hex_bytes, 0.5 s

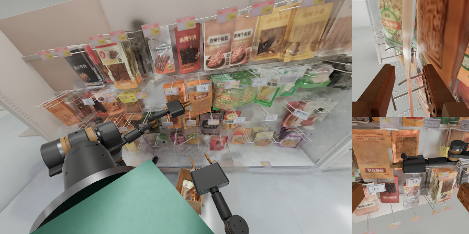R 31 557 340, -26 -5 96, -97 1 -26, 72. L 19 452 702, 95 -10 29, -30 -1 96, 20. Base. Head 49 43. Camera 1356, -10 62 78, 99 16 0

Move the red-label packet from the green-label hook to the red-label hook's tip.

80080080080080080000D8038018C0800800800B73800800800800800
